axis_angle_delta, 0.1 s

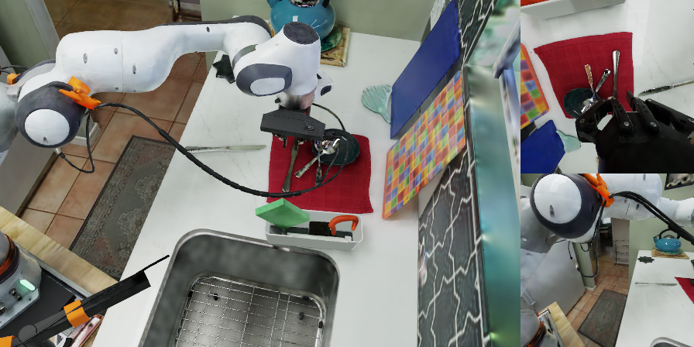R 596 -469 84, 4 1 -100, -31 95 -1, 26. Camera -87 -782 958, 52 30 -80, 52 -85 1

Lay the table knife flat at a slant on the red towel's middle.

position: -1.3 0.3 3.1; rotation: -0.14 0.99 -0.02 2.4; gripper: 2.6
